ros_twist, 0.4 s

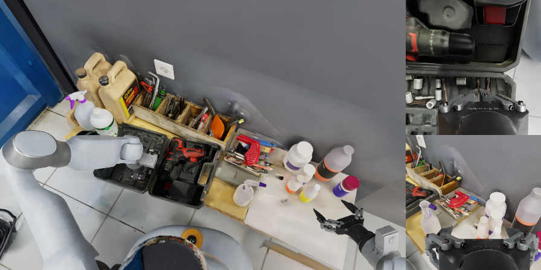R 297 -452 298, 74 31 -60, 38 -93 -1, 102. L 436 240 19, 0 0 -100, -99 17 0, 4. Camera 22 -46 1209, 48 3 -88, 8 -100 1

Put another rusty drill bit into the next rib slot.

right_twist: {linear: {x: 0.000, y: 0.000, z: 0.000}, angular: {x: 0.00, y: 0.00, z: 0.00}}
right_gripper: {position: 0.102}
left_twist: {linear: {x: -0.001, y: -0.001, z: 0.002}, angular: {x: 0.00, y: 0.00, z: -0.02}}
left_gripper: {position: 0.019}
